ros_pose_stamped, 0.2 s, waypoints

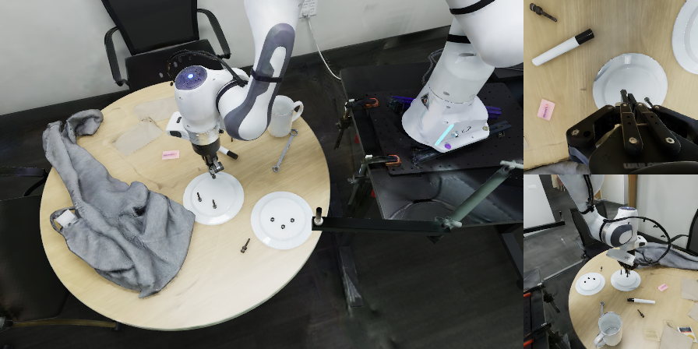R 602 -27 101, -1 2 -100, -38 92 2, 7. Camera 546 524 925, -9 -53 -85, -99 16 0
pose: {position: {x: 0.6015, y: -0.0266, z: 0.1005}, orientation: {x: 0.196, y: -0.981, z: -0.008, w: 0.001}}
gripper: {position: 0.0066}

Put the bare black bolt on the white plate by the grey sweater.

pose: {position: {x: 0.6350, y: -0.0259, z: 0.0827}, orientation: {x: 0.136, y: -0.991, z: 0.000, w: 0.004}}
gripper: {position: 0.0003}
